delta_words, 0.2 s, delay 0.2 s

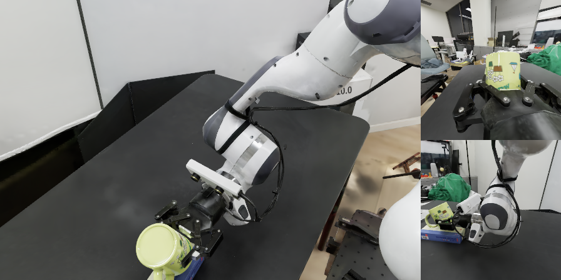R -91 636 427, -61 9 -79, -79 0 61, 85. Camera 751, 0 63 78, 100 0 0

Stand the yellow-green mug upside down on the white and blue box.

R right 1 down 16 tipaway 0 close 40
